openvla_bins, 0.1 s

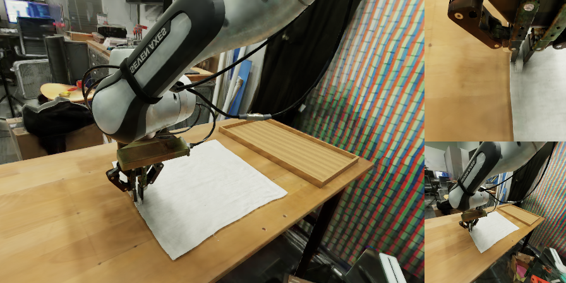R -186 132 599, -11 89 44, 81 -18 56, 9. Camera 419, 11 -89 -44

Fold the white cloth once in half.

129 121 125 128 128 128 0
